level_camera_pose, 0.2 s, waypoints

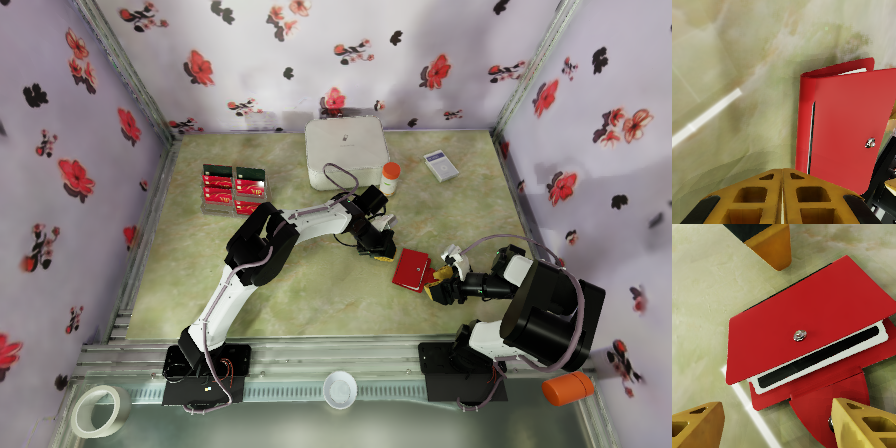R 255 813 298, -73 62 29, 60 36 72, 55. L 151 832 375, 64 72 -28, 67 -70 -26, 0. Camera 851, 0 86 50, 100 0 0
R564703324427562529560536572055 L538708344564572472567430474000

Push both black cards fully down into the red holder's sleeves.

R566702330424557532542504591056 L538708344565571472566430474000
